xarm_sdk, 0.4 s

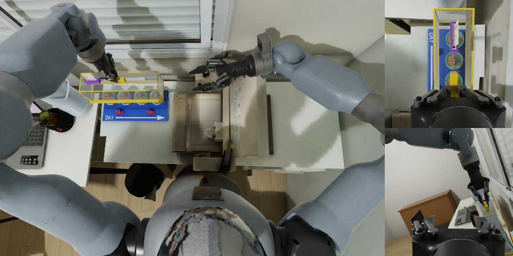R 443 41 361, -24 97 -6, 90 20 -38, 73. L 499 331 258, 0 0 -100, 100 1 0, 14. Camera 145 9 1002, 22 5 -97, 1 -100 -5
right.set_servo_cartesian([443.3, 41.1, 361.5, -99.6, -67.2, 22.8])
right.set_gripper_position(604)
left.set_servo_cartesian([498.5, 331.1, 258.3, -179.8, -0.1, 90.7])
left.set_gripper_position(115)

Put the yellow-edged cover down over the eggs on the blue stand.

right.set_servo_cartesian([443.4, 40.9, 361.4, -99.7, -67.2, 22.8])
right.set_gripper_position(612)
left.set_servo_cartesian([504.8, 331.0, 245.0, -180.2, 0.0, 89.9])
left.set_gripper_position(0)
